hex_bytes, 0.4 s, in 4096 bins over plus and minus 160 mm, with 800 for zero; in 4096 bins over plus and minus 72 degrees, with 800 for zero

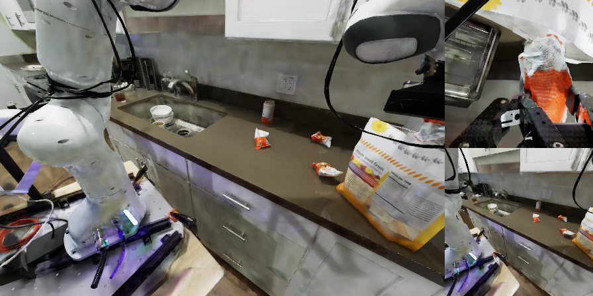R 479 159 363, 65 68 34, -58 15 80, 40. Camera 481, 0 57 82, 100 0 0

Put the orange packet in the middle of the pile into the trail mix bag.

7FE803803800800800FD6
